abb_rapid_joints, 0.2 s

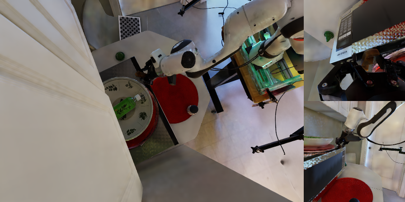R joints -7 31 0 -99 -39 160 52, 787 -100 316, 51 -28 -82, 46 89 -1, 52. Camera 842 193 1249, -5 -14 -99, -94 35 0
MoveAbsJ [-6.7,31.2,-0.1,-98.5,-38.5,159.8,52.0], vmax, fine, tool0;
g_MoveTo 51.7;

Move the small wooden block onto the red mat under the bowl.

MoveAbsJ [-7.1,31.7,0.2,-97.9,-38.5,160.9,51.3], vmax, fine, tool0;
g_MoveTo 51.1;
